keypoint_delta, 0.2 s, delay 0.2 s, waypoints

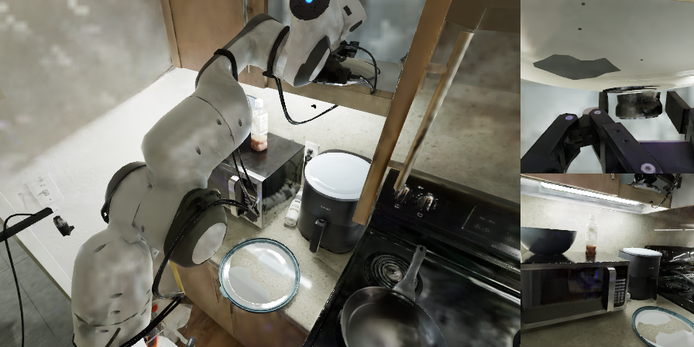R 218 185 817, 39 44 81, -90 -2 44, 57. Camera 883, 0 61 80, 100 0 0

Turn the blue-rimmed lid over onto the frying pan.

R495494496517500489496501505
